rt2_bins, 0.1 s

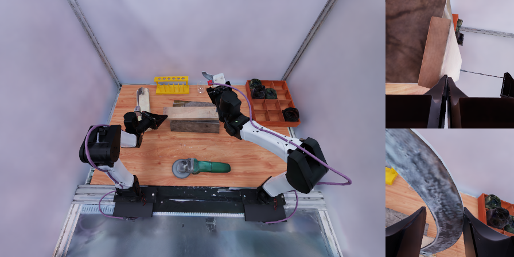R 430 -97 298, 99 10 -2, 10 -93 36, 46. L 391 189 125, 79 -57 -21, 17 -12 98, 0. Camera -116 13 857, 51 2 -86, 2 -100 -2

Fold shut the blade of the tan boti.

0 128 138 125 113 127 129 127 128 128 128 128 128 128 255
